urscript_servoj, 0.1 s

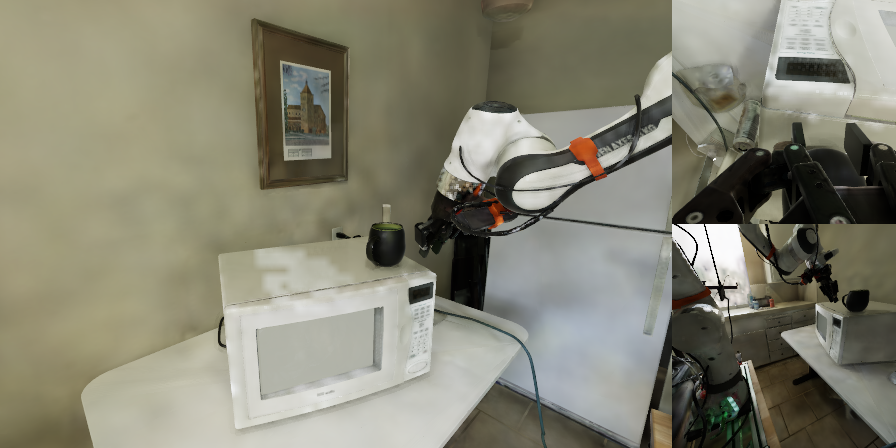R joints 2 -15 5 -133 -24 140 41, 563 31 387, 40 -22 -89, 33 94 -8, 36. Camera 221 721 624, 67 -71 -23, -73 -68 -1
servoj([0.0393, -0.2582, 0.0929, -2.3263, -0.4144, 2.4509, 0.7103])
rq_move(150)

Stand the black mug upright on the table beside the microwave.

servoj([0.0682, -0.1688, 0.0485, -2.0514, -0.3450, 2.2411, 0.3795])
rq_move(127)
